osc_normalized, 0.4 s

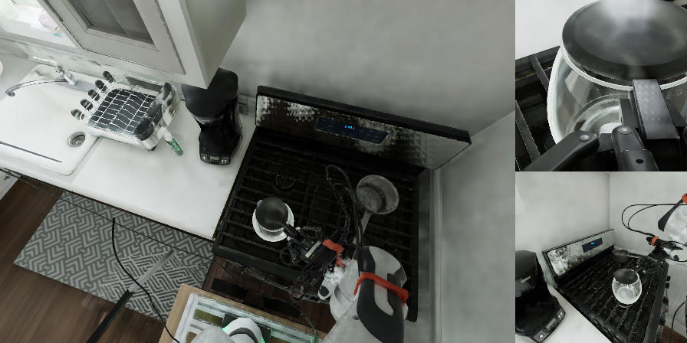R 374 -48 169, 43 77 -47, 87 -49 -1, 21. Camera 248 16 902, 38 12 -92, 29 -96 -1

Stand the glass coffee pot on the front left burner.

[0.002, -0.001, -0.059, 0.000, 0.000, 0.000, 0.90]
